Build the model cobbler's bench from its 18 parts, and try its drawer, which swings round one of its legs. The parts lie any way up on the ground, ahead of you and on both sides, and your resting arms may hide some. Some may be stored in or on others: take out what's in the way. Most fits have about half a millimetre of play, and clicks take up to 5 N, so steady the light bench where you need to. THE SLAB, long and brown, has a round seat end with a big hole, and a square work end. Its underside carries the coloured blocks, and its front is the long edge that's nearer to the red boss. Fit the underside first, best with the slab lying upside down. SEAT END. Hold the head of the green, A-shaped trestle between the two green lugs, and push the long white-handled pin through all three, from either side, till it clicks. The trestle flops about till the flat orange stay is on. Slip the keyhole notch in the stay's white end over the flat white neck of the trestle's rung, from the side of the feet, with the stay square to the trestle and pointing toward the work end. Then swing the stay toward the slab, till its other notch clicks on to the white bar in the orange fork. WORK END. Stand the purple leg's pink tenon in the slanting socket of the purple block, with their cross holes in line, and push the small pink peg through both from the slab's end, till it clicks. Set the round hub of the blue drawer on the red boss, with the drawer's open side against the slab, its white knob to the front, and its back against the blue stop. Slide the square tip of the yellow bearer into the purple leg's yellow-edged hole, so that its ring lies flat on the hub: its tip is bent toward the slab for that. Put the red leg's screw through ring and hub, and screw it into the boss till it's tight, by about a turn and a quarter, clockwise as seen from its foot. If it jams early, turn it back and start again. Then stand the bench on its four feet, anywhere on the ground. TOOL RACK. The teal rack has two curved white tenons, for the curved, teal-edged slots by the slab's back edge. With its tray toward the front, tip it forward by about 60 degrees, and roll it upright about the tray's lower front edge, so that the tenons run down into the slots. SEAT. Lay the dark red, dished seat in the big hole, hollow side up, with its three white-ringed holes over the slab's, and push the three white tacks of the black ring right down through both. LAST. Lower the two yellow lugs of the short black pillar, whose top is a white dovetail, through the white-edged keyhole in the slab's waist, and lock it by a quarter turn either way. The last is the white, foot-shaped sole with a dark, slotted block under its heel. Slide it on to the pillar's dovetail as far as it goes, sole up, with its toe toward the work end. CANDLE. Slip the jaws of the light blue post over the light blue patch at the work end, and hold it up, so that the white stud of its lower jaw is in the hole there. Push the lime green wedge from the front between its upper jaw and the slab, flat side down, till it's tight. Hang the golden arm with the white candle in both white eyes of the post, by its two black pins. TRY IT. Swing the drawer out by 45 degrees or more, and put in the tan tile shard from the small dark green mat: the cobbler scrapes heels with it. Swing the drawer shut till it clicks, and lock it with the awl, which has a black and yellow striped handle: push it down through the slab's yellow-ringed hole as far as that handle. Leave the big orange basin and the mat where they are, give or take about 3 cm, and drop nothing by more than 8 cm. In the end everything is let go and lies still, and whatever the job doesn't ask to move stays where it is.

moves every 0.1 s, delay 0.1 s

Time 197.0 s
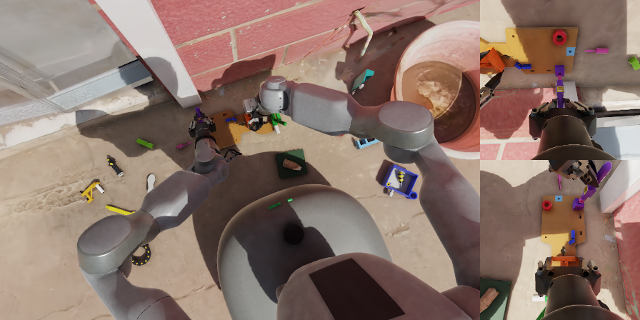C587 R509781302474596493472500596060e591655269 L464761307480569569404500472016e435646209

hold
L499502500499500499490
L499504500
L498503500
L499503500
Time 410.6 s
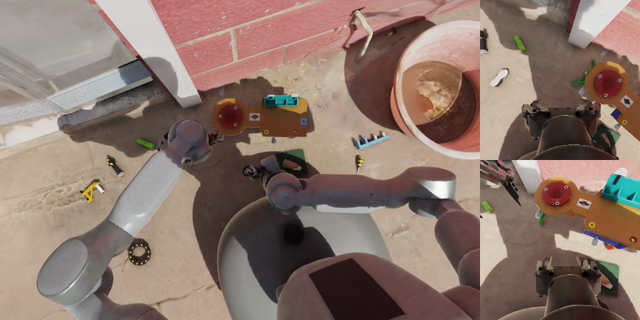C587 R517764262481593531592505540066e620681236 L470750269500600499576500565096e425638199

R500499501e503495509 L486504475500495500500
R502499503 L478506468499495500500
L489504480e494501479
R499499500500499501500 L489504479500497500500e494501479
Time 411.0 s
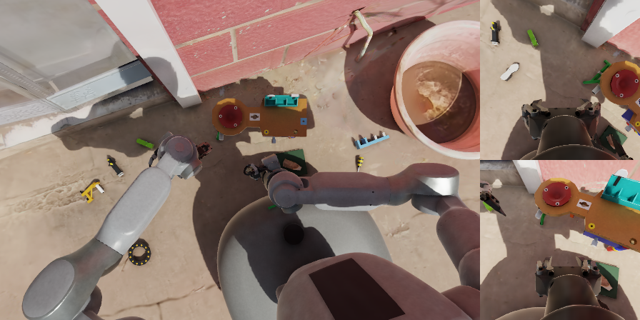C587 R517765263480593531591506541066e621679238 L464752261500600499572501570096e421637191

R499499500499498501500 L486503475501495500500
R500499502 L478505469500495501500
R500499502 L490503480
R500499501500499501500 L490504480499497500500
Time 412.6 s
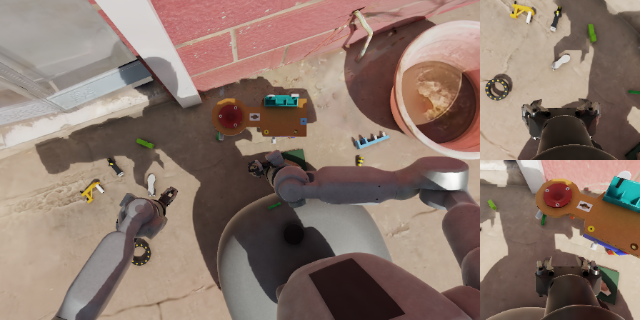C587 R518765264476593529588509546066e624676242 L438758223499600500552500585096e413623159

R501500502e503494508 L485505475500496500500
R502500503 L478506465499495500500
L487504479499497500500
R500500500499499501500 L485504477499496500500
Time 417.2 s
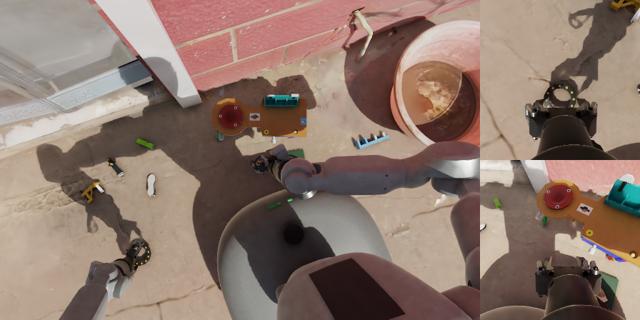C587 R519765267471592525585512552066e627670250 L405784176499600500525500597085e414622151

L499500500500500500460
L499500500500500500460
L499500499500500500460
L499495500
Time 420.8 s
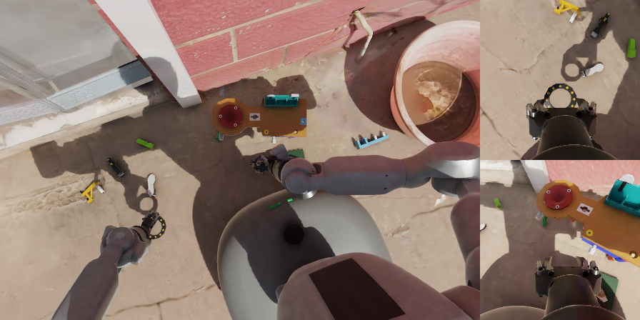C587 R519765267471592525585512552066e627670250 L426762206499600499532501595083e413616151

L517495523
L516496521501501499490
L519495524500502500490
L524493533
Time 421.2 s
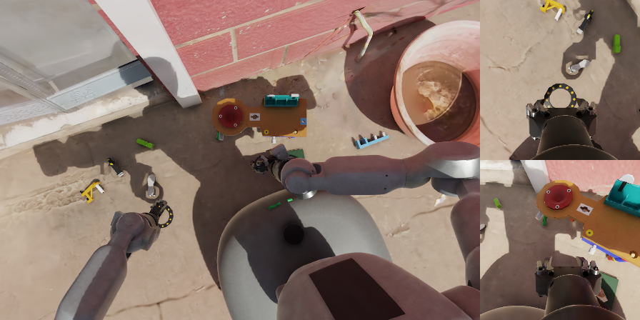C587 R519765267471592525585512552066e627670250 L433760216499600499534501594083e413620156

L517495523500502499490
L516496521
L518495525500502500490
L523493533
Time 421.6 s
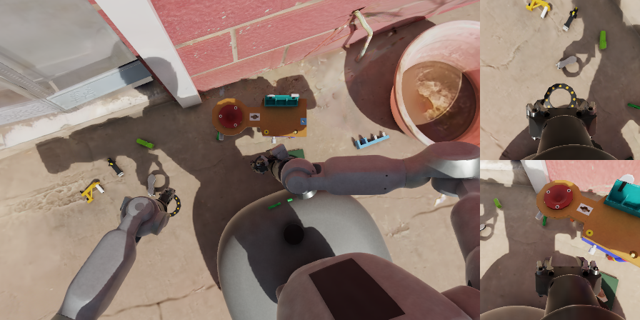C587 R519765267471592525585512552066e627670250 L440758226499600499536501593083e413625162

L515495522
L516496521500501499490
L518495524500502499490e506517514
L523493533e508521518
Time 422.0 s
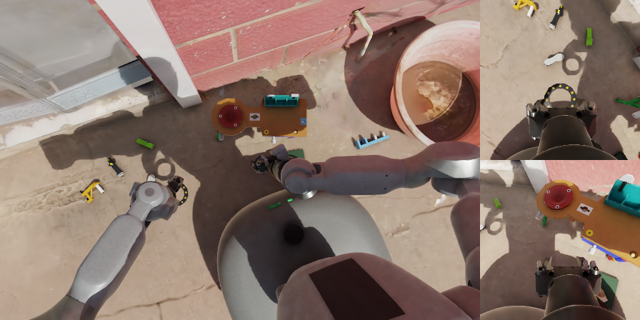C587 R519765267471592525585512552066e627670250 L447755236499600500538501592083e415629168

L514497520
L514497519500501500490
L516495524499502501490
L523493533
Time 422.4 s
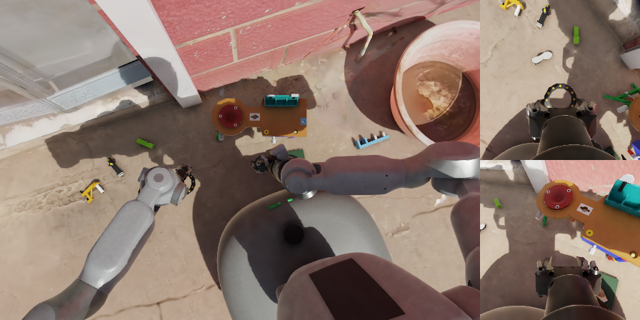C587 R519765267471592525585512552066e627670250 L454753245499600499540501592083e417635174

L514496522
L513496521500501500490e509514513
L517496525500502500490e512517517
L524494531
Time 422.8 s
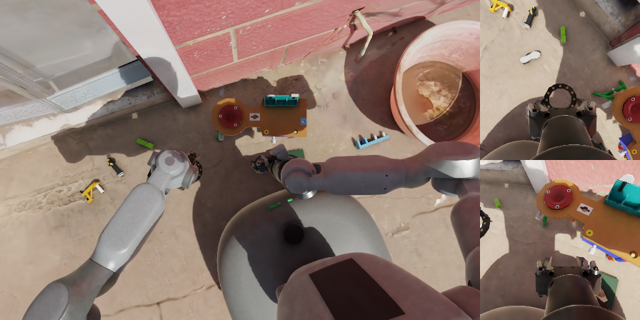C587 R519765267471592525585512552066e627670250 L463750257499600500543500590083e421640184

L514497519500501499490
L513496522500501500490
L516496525499502500490
L523494531
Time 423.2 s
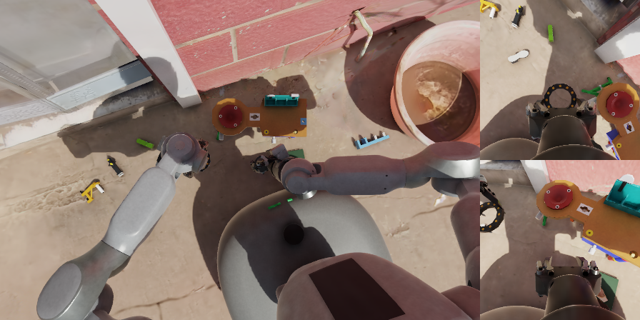C587 R519765267471592525585512552066e627670250 L468748265499600500545501590083e425644191

L513496520
L514496520500501500490
L517495524
L522494530500502500490
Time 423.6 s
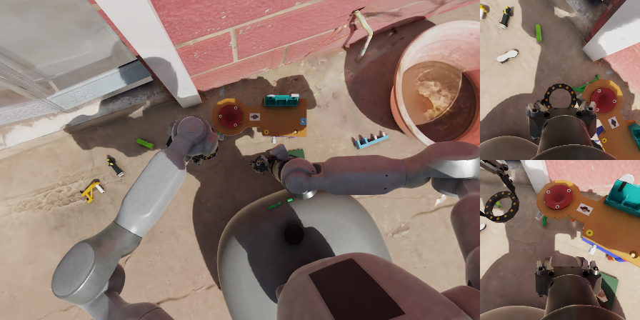C587 R519765267471592525585512552066e627670250 L475746275499600500546501589083e430646200

L513497520
L513497520500502500490
L517496524
L522494530500502499490
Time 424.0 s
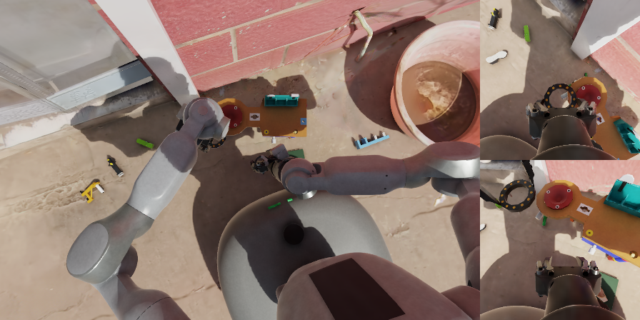C587 R519765267471592525585512552066e627670250 L483743286499600500549500587083e437647210

L514497519
L512497520500501500490
L516497523
L519496525500502500490
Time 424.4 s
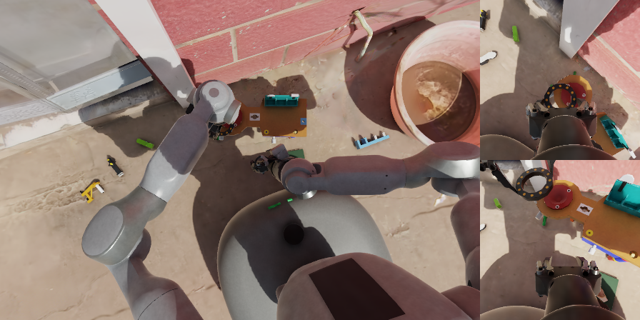C587 R519765267471592525585512552066e627670250 L490741295500600501551500586083e443647218

L512499518
L506507511
L504513505
L503515502
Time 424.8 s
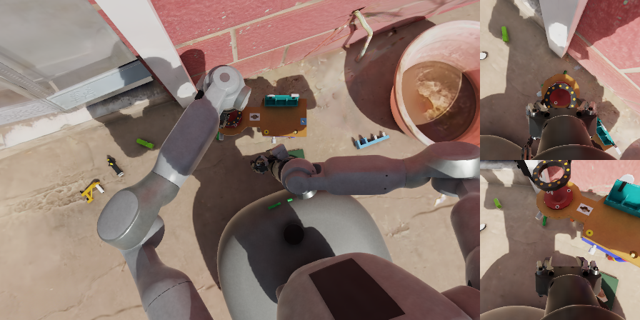C587 R519765267471592525585512552066e627670250 L493742301500600501552499585083e449647224

L503513501
L502508500
L501507499
L501509498
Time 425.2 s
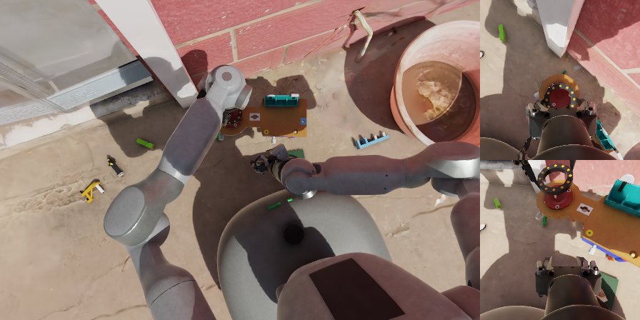C587 R519765267471592525585512552066e627670250 L494745302499600501552500586083e451648225

L501511497
L501511498
L501509498
L501506498
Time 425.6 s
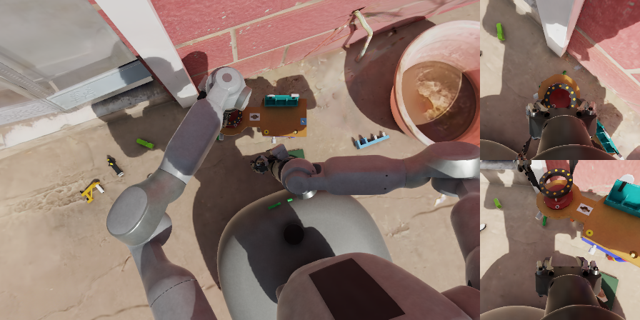C587 R519765267471592525585512552066e627670250 L494748302500600501552500586083e452649225

L502504498
L502503498
L502503498
L501503498
L501503498
L501502499
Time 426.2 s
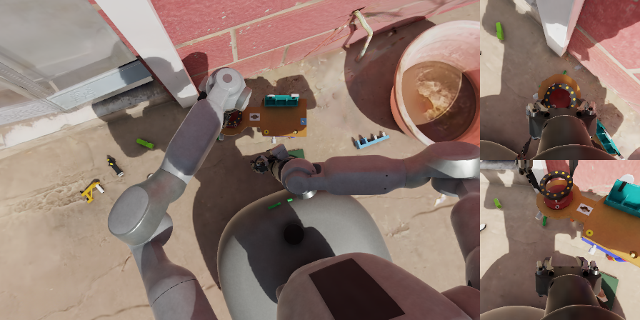C587 R519765267471592525585512552066e627670250 L494749302499600500552500586083e453649225

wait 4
L500502499
L501504499
L500506499
L500506500
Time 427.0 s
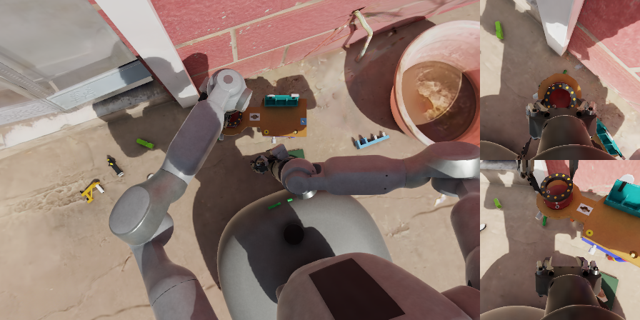C587 R519765267471592525585512552066e627670250 L494751302500600500552500585083e453650225

L499503500
hold
hold
hold
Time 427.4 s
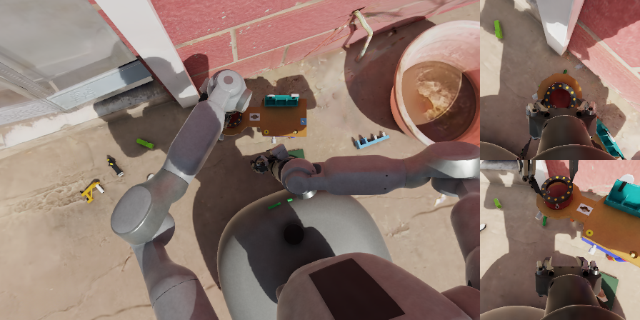C587 R519765267471592525585512552066e627670250 L494752302499600500552500585083e453650225

L500502500
L500504500
L500505499
L500504499
L500504500
L500504500
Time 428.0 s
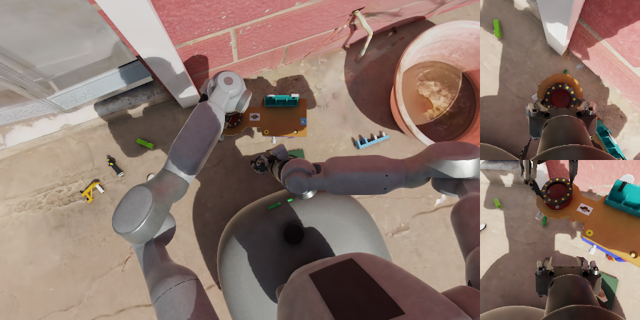C587 R519765267471592525585512552066e627670250 L494753302499600500552500585083e454651225

L500503500
hold
hold
hold
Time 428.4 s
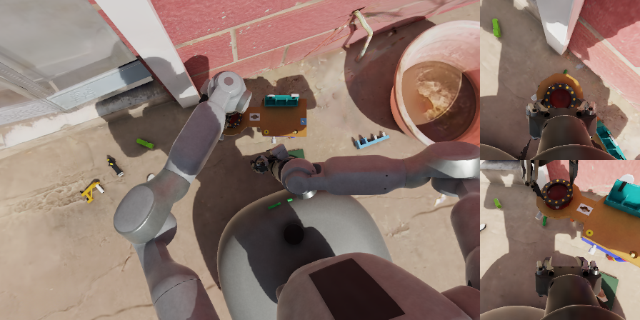C587 R519765267471592525585512552066e627670250 L494754302499600500552500586083e454651225

hold
L500503500
L500506500
L500506499
L500505500
L500504500
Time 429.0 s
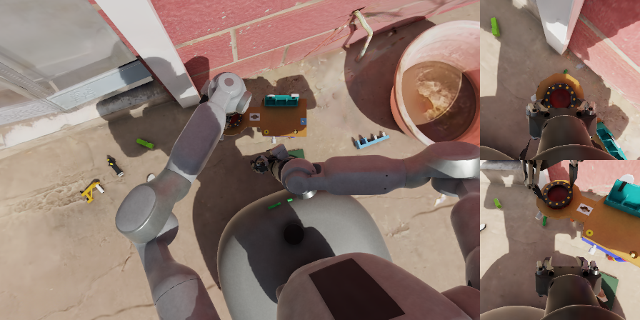C587 R519765267471592525585512552066e627670250 L494756302499600500552500585083e455651225

L500503500
hold
hold
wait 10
L500502500500500500515
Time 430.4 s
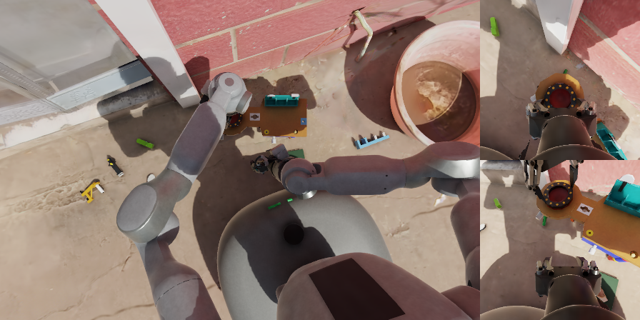C587 R519765267471592525585512552066e627670250 L494756302499600500552500585083e456652225

L500502500500500500515
L499501500500500500513
L499500499
hold
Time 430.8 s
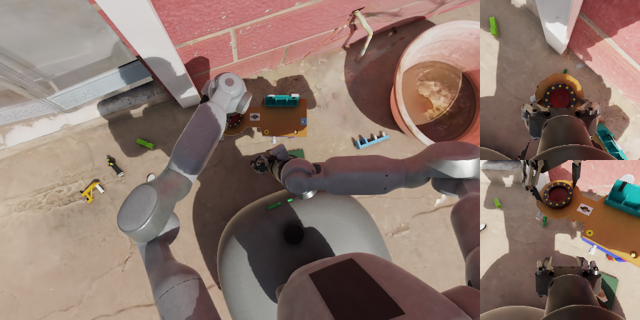C587 R519765267471592525585512552066e627669250 L494757302500600500552500585096e455652225

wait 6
R504496500500499501500 L500487500
R508491500 L500474500
R511488501 L492470499504498500500
R510487500 L483473494507497500500
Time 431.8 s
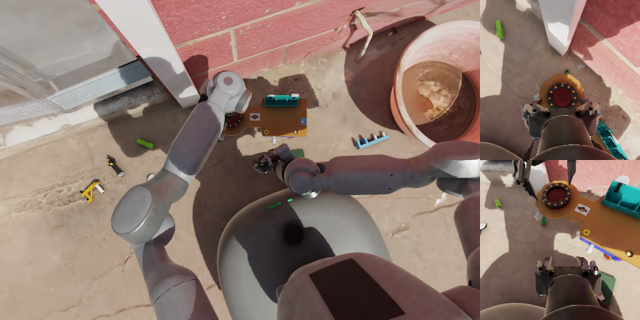C587 R521764267470592525584513552066e630668250 L493751301499600500551500586096e452650223

R508488500 L474489487509497500492
R507490500 L475501486510497500492
R506492500 L474509481509497501494
R504494501 L484505488506499501500
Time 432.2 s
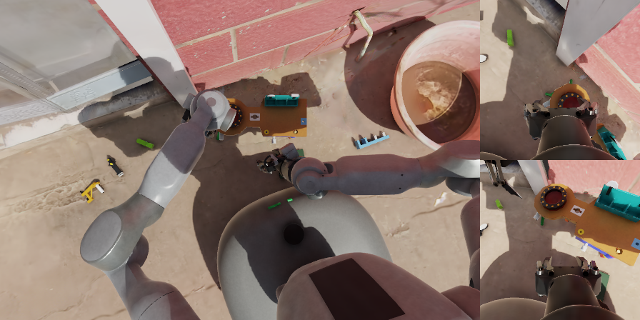C587 R525760267470592525584513552066e634666250 L480748295497599515546488588089e438649210

R504494500 L483505488506499501493
R505493500 L477506488508497502493
R507493500 L468511481508496503495
R504494500 L483507488505499502500
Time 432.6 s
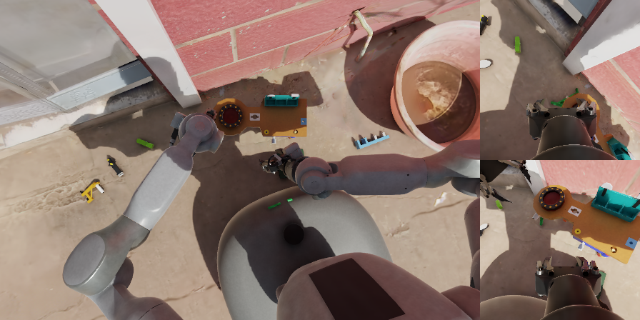C587 R527758267470592525584513552066e636665250 L471750291494597523544482588083e432648200

R504494500499499500500e505492505 L483506487505499502494
R505494500e507491505 L477506489507498504494
R508494501 L468511481507497505500
R506496498 L483507488505499503500
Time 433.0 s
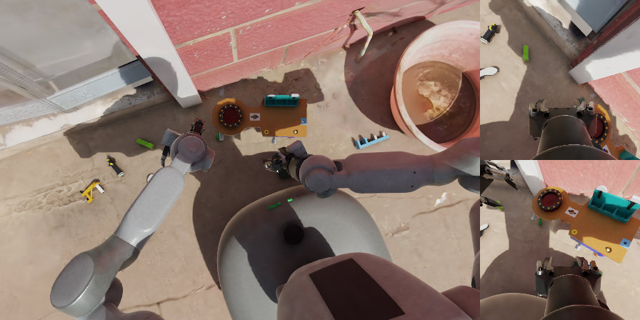C587 R529756268470592524584513553066e639662251 L461753286488594532542476587078e427647191

R505496498 L481507486504499504494
R506495499 L476506488506499505494
R508495499 L468511480506499506500
R505496499 L480507487504500504500
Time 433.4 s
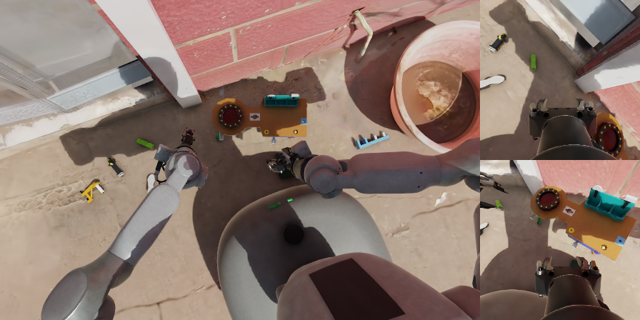C587 R532755267470592524584513553066e641660251 L451756281481590539542471586072e424646183

R505496499 L481507487503500505494
R506496499 L476507489505500507494
R508496499500500501500 L469512480504500508495
R505497499 L479508486503500505500
